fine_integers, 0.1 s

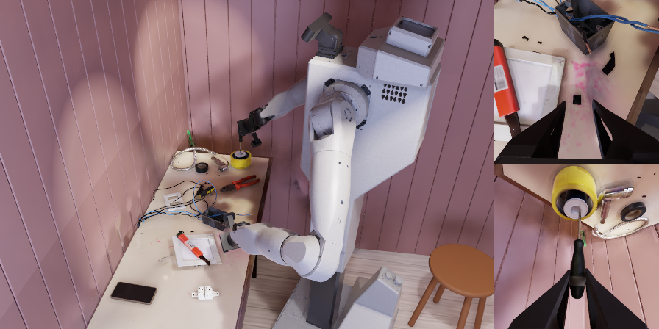R 566 -248 200, 64 -34 -69, 48 87 1, 24. L 332 292 34, 51 -37 -78, -64 -76 -6, 45. Base. Camera -359 1457 1335, 38 -73 -56, -89 -46 0
56609,-24840,20021,5917,22613,-2367,2351,33237,29176,3437,26287,-9945,9575,4461,0,0,0

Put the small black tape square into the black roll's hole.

56646,-25194,19747,5786,22607,-2529,0,33255,29121,3323,26252,-9961,9527,4553,0,-1,-4
